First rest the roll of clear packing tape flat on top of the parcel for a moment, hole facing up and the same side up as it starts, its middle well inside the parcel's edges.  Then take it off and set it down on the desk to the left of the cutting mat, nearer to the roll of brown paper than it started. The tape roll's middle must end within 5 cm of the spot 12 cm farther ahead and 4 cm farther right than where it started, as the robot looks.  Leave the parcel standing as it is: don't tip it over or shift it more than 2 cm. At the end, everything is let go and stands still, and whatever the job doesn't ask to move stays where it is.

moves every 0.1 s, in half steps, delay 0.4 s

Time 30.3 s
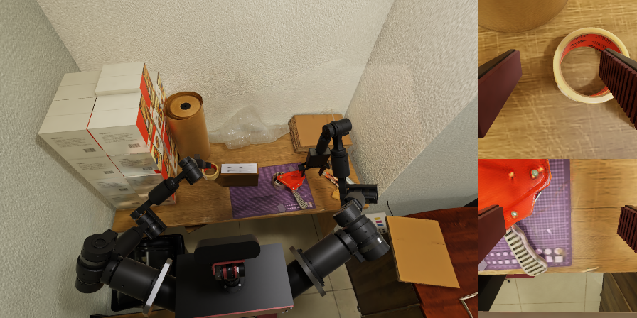C556 R588795418501600500600499507087e617762374 L441800441502587550600499497064e386764354

hold
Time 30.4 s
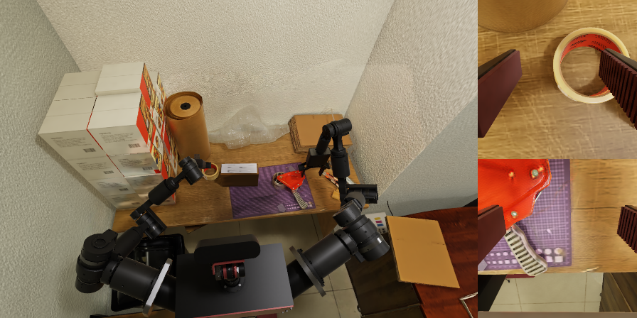C556 R588795418501600500600499507087e617762374 L441800441502587550600499497064e386764354

done
